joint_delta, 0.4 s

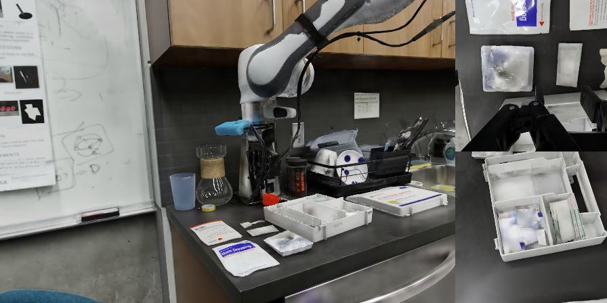R joints 33 10 -4 -114 0 123 121, 507 286 132, -3 -1 -100, 100 -2 -3, 46. Camera -125 646 317, 92 -38 -12, -39 -92 -6

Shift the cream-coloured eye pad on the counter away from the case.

R479607499615509505457501
